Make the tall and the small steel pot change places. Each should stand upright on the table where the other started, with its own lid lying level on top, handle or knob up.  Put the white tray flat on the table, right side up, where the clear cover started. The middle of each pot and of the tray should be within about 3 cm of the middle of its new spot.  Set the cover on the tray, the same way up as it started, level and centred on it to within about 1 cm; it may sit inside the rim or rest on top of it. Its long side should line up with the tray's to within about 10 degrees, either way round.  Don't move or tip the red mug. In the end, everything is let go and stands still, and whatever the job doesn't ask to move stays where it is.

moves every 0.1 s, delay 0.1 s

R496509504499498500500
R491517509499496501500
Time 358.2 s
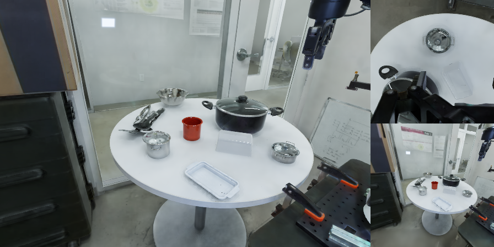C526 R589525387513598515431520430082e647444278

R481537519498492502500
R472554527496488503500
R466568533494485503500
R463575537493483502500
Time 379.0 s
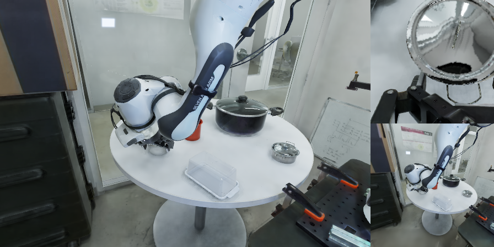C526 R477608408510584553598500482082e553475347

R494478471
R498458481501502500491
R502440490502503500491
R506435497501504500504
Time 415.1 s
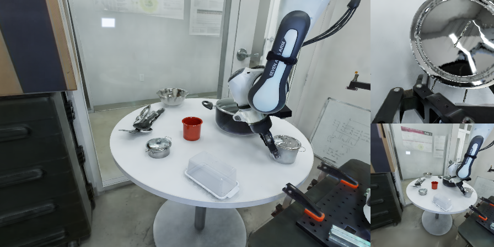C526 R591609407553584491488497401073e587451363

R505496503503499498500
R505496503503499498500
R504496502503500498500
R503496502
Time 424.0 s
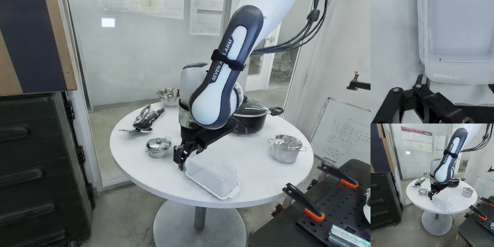C526 R508612387499600499428499431072e569456351

R500501500500500499460
R501501500500500499460
R502501500500500499460
R502501500500500499460
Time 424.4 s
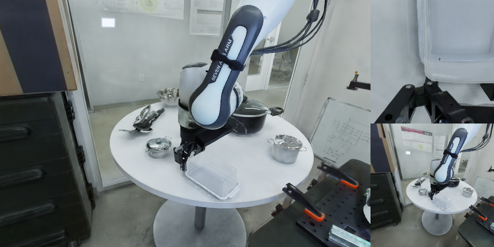C526 R508612387499600500428499431054e569456351

R502501500500500499460
R502501500
hold
hold
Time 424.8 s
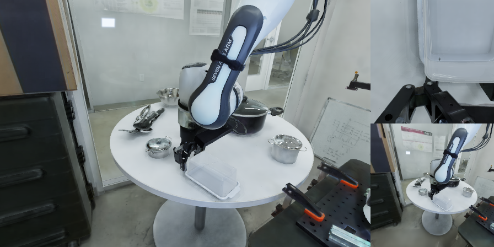C526 R508612387500600500428500431054e569456351

hold
R501493500
R501486500
R504478503500496500490
R506471505500492500490
R513472511500482501490
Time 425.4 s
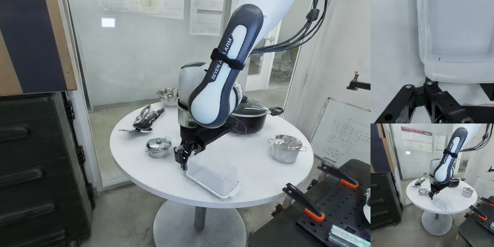C526 R509611387501600500429501430054e569456351

R520477516500474501490
R529483521499466502490
R534487522498461502490
R535488522498458502490
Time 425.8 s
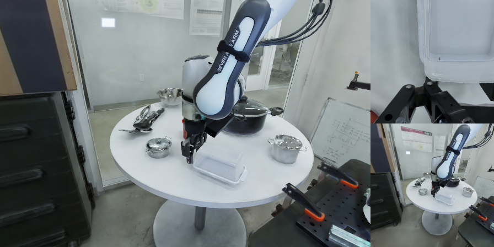C526 R512607392502600501444502417054e573454352

R533487521498457503490
R531487520499456503490
R530486519499455503490
R528486519499457503490
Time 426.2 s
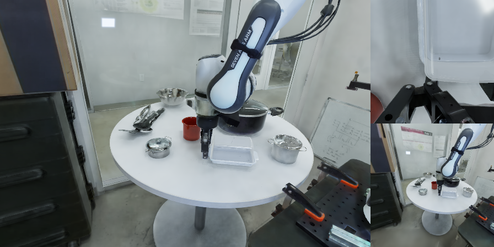C526 R524608402503600500488500401054e581453360

R527486518499458504490
R522488514499465504490
R518490510500471503490
R510499504500480503490
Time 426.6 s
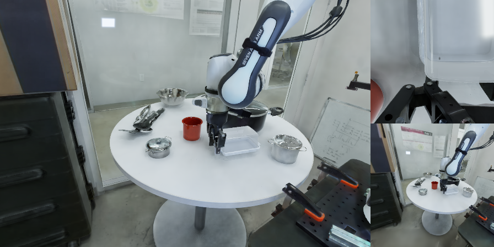C526 R533607409503600499525499403054e587453366

R503508499500487503490
R497512496500492504490
R495513497500494504490
R494508500501496504490
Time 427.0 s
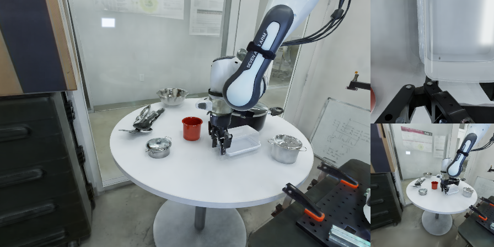C526 R536610409504600499536497407054e588454368

R493502503501497504490
R493499504501497504490
R493499504501497504490
R493499504501497504490
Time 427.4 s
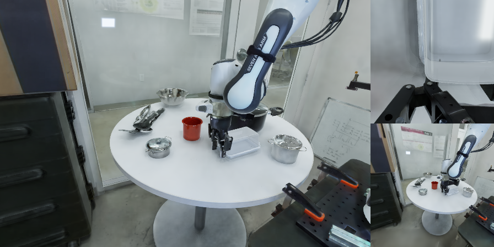C526 R536612408504600498537497407054e588455369

R493499504501498504490
R494499503501498504490
R496499502501499503490
R498499501
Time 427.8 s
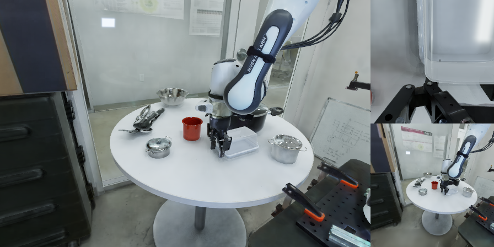C526 R535612409502600500539499408054e588455369

hold
hold
hold
R501499498
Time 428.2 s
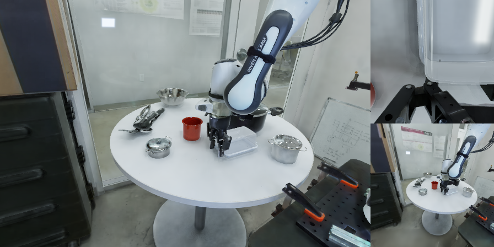C526 R534612410500600500540500408054e588455369

R501499498
R501499498499500500528
R501499498499500500528
R501499498499500500528
R500499497499501500521
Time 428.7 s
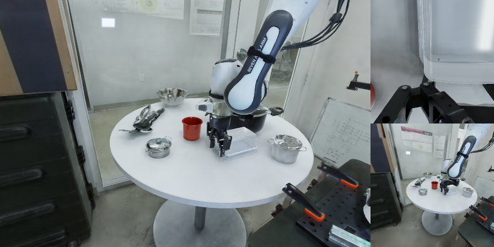C526 R534612410500600500540500408065e588455369

R499499497500501500513
R499499498
hold
hold
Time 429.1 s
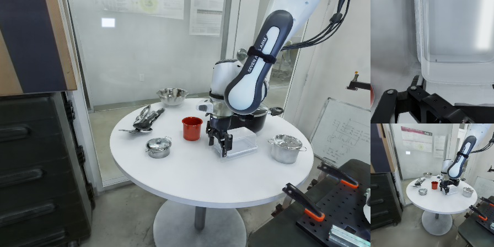C526 R534612409500600500539500408082e588455369

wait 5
R494493497
R489486495
R486467494
R486450493
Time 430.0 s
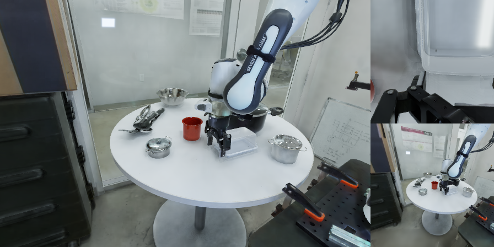C526 R532610408499600500539500408082e588454368

R489435493
R493425493
R500435495
R505448496499498498500
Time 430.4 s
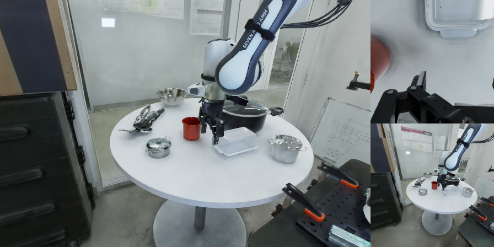C526 R525594407498600501538501407082e591447360

R509470497499498498500
R511486498498498498500
R510496499498498498500
R509500500498498498500
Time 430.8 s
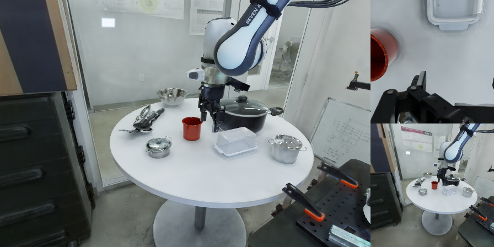C526 R524584406499600501538502407082e595441353

R507500501498498498500
R506499501498498498500
R504499501
R502498502
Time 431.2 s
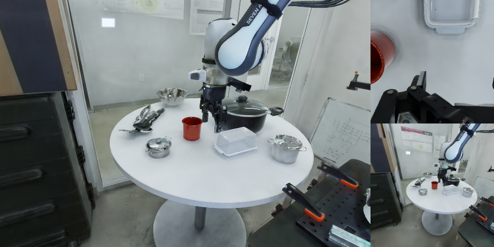C526 R526584405500600500539500408082e596441354

R499498502
R498498502
R498498502
R498499501
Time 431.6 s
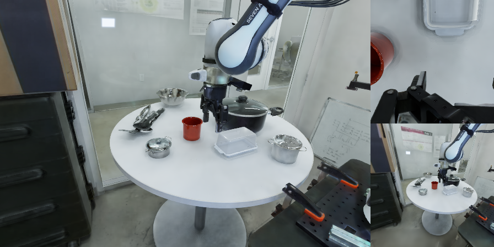C526 R527584406501600499539499408082e596441354

hold
hold
hold
hold
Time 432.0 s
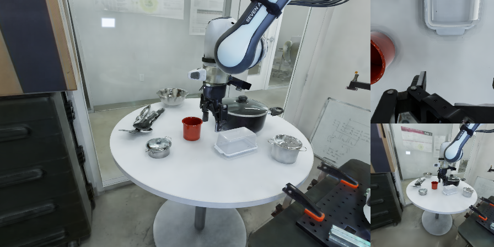C526 R526583406500600499539499408082e596441354

hold
hold
hold
hold
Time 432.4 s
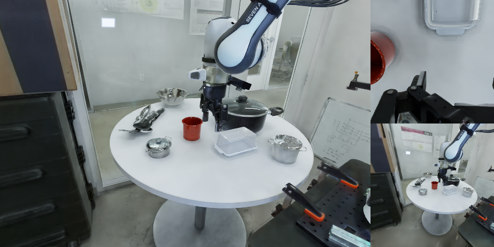C526 R526583406500600499539499408082e596441354

hold
hold
hold
hold
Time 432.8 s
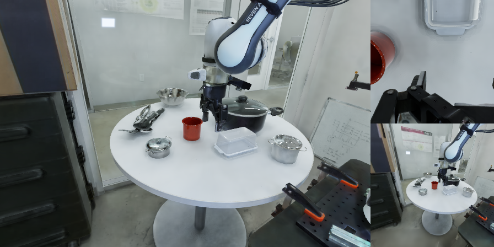C526 R526583406500600499539499408082e596441354

hold
hold
hold
hold
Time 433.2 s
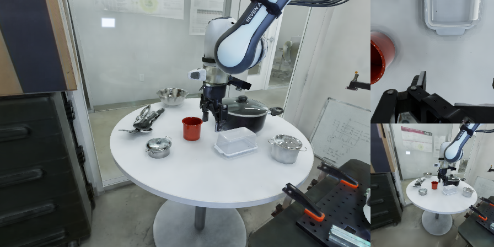C526 R526583406500600499539499408082e596441354

done
